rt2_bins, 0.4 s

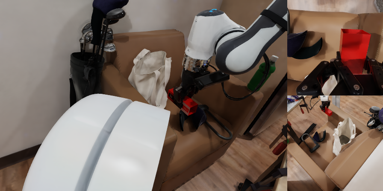R 506 164 66, 1 -5 -100, 19 98 -5, 44. Camera 279 680 482, 53 -60 -60, -70 -71 9

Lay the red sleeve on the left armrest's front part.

0 144 196 122 128 128 127 130
